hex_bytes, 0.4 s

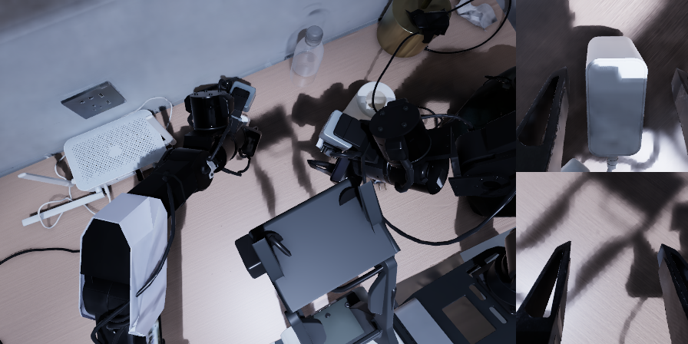R 108 557 135, -61 72 33, 47 0 88, 46. L -35 687 219, 22 81 54, 92 0 -38, 53. Camera 735, 0 99 17, 100 0 0

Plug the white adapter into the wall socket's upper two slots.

8008008008008008008AB7C68008577EB80A7FDE08
